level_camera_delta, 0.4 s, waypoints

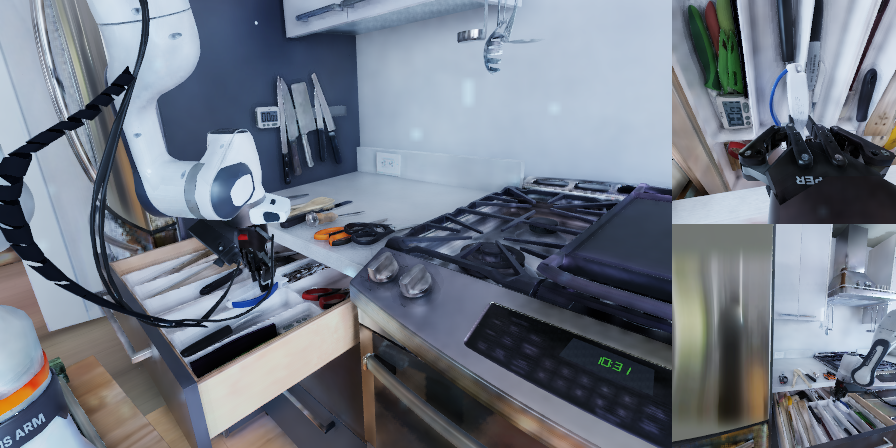R -192 389 728, 0 98 18, -66 -14 74, 27. Camera 318, -2 34 94, 100 6 0

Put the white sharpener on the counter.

R511373484494497494473
